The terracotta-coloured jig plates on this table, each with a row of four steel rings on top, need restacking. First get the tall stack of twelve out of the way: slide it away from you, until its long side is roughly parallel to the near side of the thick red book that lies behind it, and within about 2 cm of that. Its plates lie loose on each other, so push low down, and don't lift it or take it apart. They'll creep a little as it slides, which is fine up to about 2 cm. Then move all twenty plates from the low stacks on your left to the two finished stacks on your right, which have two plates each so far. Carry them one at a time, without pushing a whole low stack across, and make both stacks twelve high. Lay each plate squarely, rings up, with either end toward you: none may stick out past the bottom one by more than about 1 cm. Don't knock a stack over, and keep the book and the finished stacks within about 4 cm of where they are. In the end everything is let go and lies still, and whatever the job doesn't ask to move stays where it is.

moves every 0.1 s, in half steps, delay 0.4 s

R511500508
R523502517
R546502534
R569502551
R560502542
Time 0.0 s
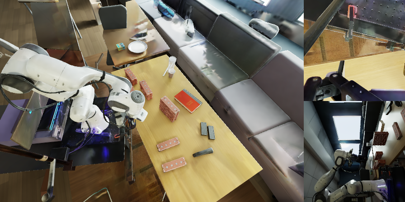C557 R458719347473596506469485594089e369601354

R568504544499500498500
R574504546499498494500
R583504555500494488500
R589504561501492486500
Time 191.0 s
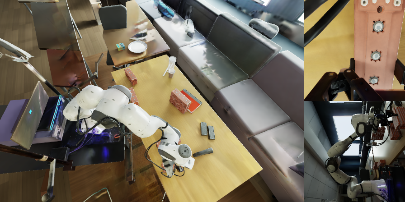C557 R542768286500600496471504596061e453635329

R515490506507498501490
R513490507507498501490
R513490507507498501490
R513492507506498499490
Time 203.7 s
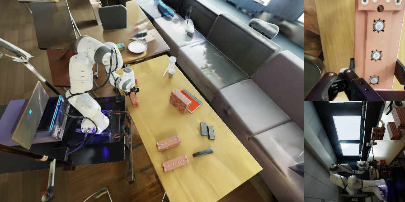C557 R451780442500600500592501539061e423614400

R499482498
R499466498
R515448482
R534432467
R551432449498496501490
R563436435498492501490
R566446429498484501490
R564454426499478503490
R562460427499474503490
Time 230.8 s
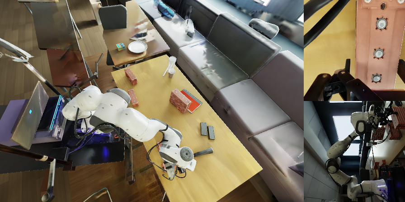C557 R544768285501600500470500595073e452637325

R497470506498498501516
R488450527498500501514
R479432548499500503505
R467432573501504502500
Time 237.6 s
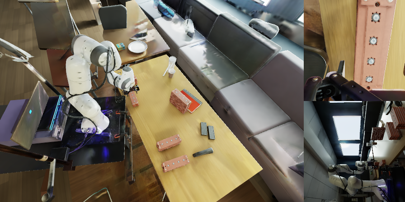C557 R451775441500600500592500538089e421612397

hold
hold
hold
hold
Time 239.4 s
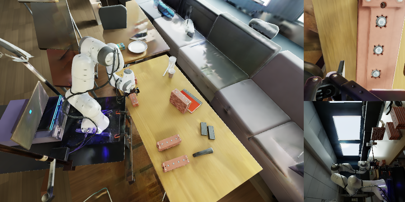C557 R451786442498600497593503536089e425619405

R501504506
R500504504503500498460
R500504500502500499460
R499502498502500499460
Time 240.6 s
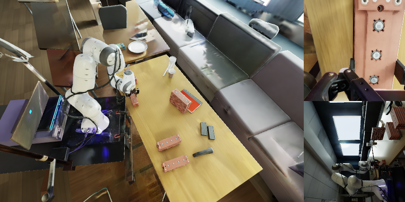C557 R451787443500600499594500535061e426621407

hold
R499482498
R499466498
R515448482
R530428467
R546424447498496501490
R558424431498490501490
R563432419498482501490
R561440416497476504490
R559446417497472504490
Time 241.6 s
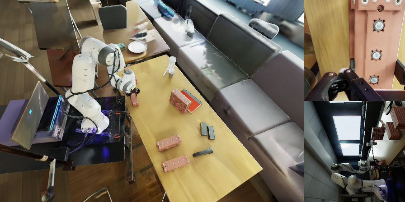C557 R455783441501600500594499534061e426618403

R556450419497466504490
R555452421498462501490
R554454420498460501490
R552454421497458502490
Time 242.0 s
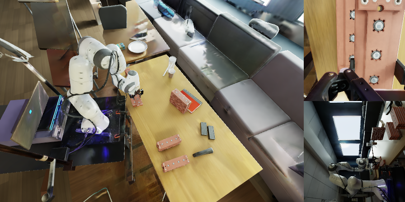C557 R465776431501600500592499540061e427613393

R553456418497456502490
R554458420497456502490
R554458420497454502490
R556460419497452502490
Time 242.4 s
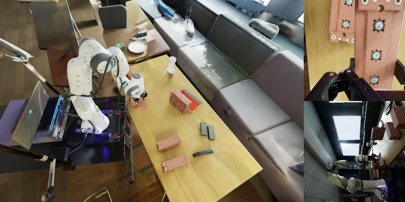C557 R475773420501600501585499553061e429610385

R552462425497454502490
R555464426497454502490
R556466423497452502490
R552468430497454502490
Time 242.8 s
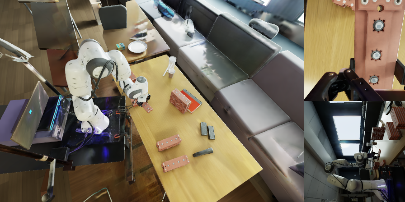C557 R483769408501600501573499568061e431609378

R553468427497454502490
R554468424497452502490
R549470432497456502490
R550470426497454502490
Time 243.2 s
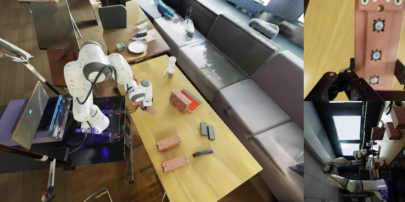C557 R490767399501600501560499580061e431608372

R553470422497452502490
R550472429497456502490
R551474423497456502490
R552478421497454502490
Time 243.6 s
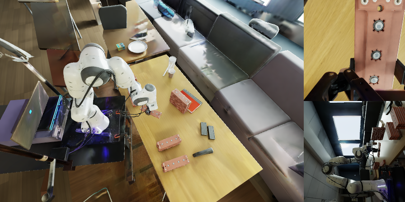C557 R499765387501600501541499591061e433608367

R550480424497454504490
R552484421497454504490
R554486420497454504490
R556488419497456504490
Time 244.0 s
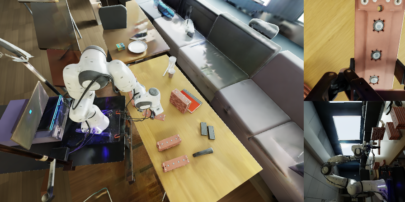C557 R506762377502600500523499597061e433608362

R556488416497458504490
R557490413497458504490
R558490411497458504490
R557492409497460504490
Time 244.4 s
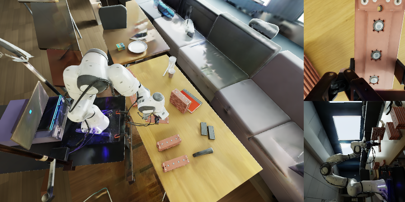C557 R512761367502600500506500600061e435609358

R557492409497462504490
R556494407497462504490
R556496407497464504490
R554498408499468503490
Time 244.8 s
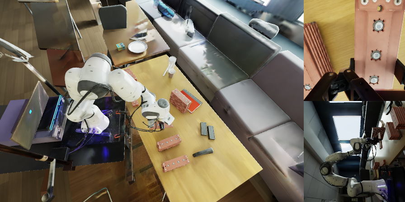C557 R520760353502600500486500599061e438612352

R542498431500476504490
R537500438500482504490
R532502446498488505490
R531500449497490504490
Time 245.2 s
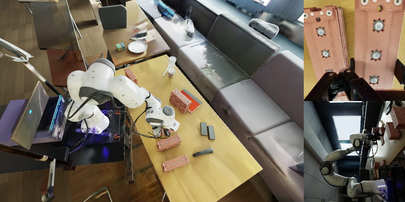C557 R527760340502600500472501596061e441615347

R526498456497490504490
R521500456497490504490
R516502459497492504490
R514502460497492504490
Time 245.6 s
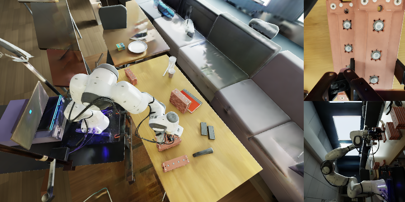C557 R531762333502600501468500595061e443618343

R513502461497492504490
R510498465497492504490
R509500467497492504490
R507502471497492504490
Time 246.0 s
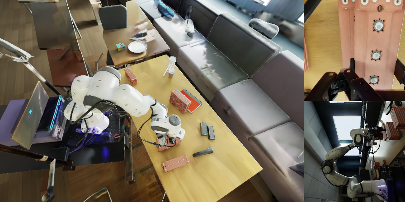C557 R534763330502600501468500595061e445620341

R505502472497492504490
R504500475497492504490
R504496475497492502490
R505492476497492502490
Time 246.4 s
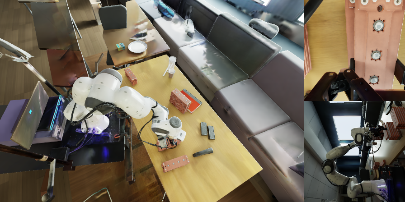C557 R535765328502600501468499595061e446622340

R505490476497492502490
R506488478497492502490
R506490478497494502490
R504490482497494502490
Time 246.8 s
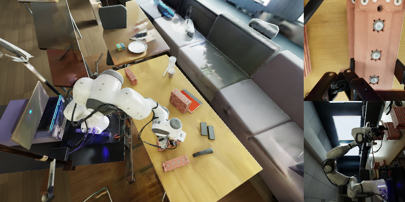C557 R534766327501600501467499595061e447623339

R500494488
R498498497
hold
R498500505
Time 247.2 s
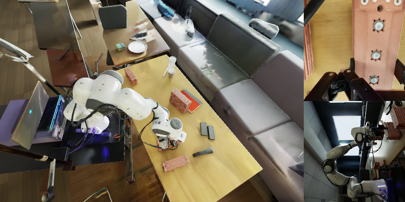C557 R535765325501600500465500594061e447623339

R500500504
hold
hold
hold
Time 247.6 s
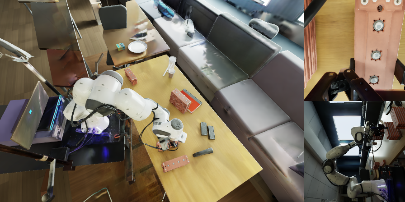C557 R535765324501600499464501593061e447623339

hold
R500506500
R501514502
R501518502
R503518501
R504512500
R508508498
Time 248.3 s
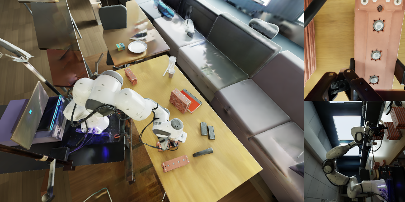C557 R535765325500600500464500593061e447623339

R508504498501502497514
R508504498501502497512
R509504500501502497512
R507504501499502498505
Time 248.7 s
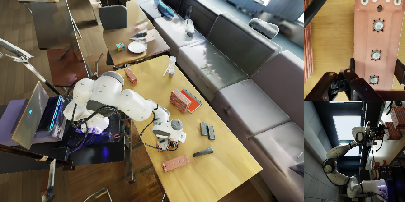C557 R534767325499600500464500593061e448624338

R504506503
R502506503
R502506503
R504504503
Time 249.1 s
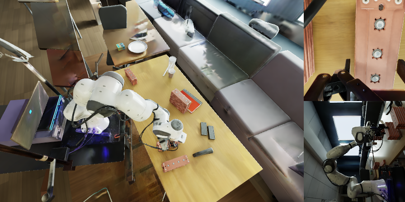C557 R535767324500600500464500593073e448624338

hold
hold
hold
R497486502500500500517
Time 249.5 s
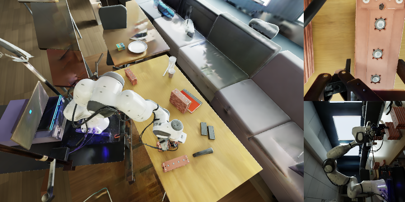C557 R535768325500600500464500593072e448624338

R494474506500500500517
R483460528500500500514
R470448553500500500505
R453448576501506502500
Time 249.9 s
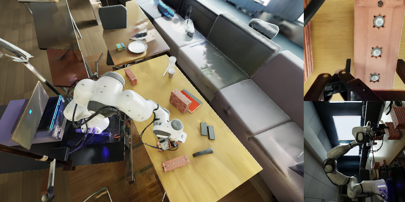C557 R536768325500600500465500593075e448624338

R439454591501512502500
R429464594501520502500
R425472592501524502500
R426476589501528502500
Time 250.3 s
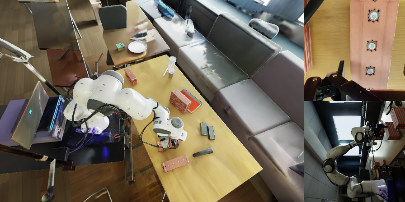C557 R536765329501600500465501594090e447623340

R426482585503530501500
R427484582502534499500
R425486579500534500500
R424488577500536500500
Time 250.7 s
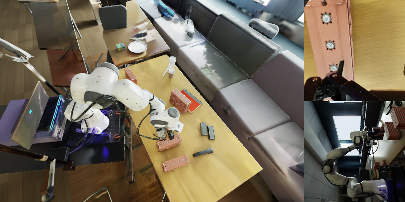C557 R530762343500600499473501596090e444617346

R424488577500538500500
R426488573500538500500
R428490572500540500500
R428492572502542499500
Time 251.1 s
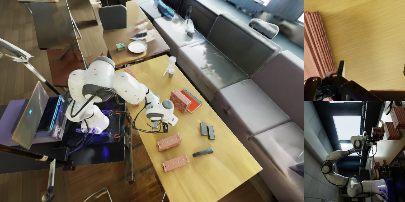C557 R522762358500600499490501600090e440613353

R432492563502540499500
R429494562502542499500
R428496563500542500500
R434494558500538500500
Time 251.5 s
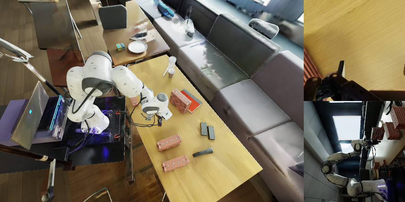C557 R515763369500600499507501600090e438611358

R433496560500540500500
R433496560500542500500
R437496551500538500500
R433498553500540500500
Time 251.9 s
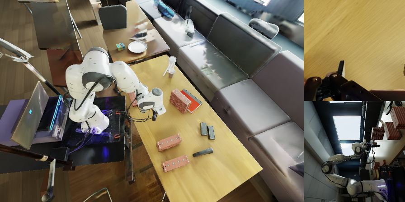C557 R506764382500600499529500596090e435610364

R431498557500542500500
R436498549501538502500
R433498553501538502500
R432500554502540499500
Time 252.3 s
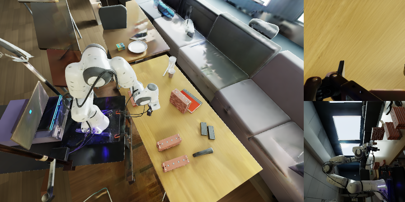C557 R499766392500600499547501588090e434609369

R434500550502538499500
R430502555500538500500
R428504556501540502500
R429506558501540502500
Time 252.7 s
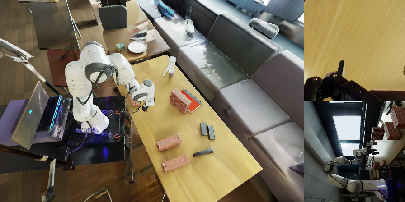C557 R492768401500600499561501579090e432609374

R429508558501538502500
R428512556500536500500
R428516556500536500500
R426520557499534503500
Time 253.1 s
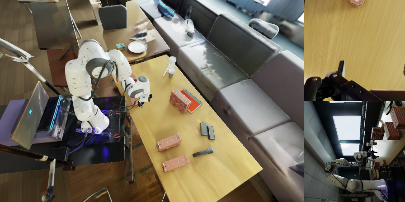C557 R482769413500600500577500564090e430609381

R426522557499532503500
R430522555499530503500
R433524553500526500500
R439522547500520500500
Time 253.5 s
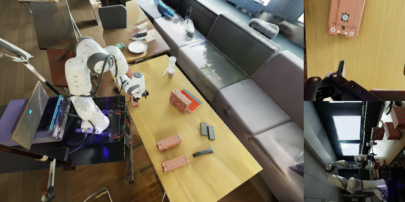C557 R472771424501600500587499550090e426610387

R454518532498514501500
R462518526499510503500
R470514521499508503500
R474514519
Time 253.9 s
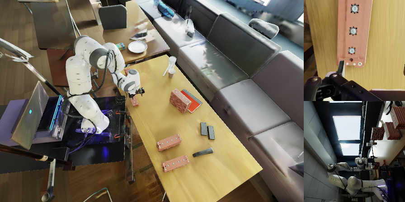C557 R463774433501600500592499540090e424611393

R476512518
R477512515
R480510513
R481510511
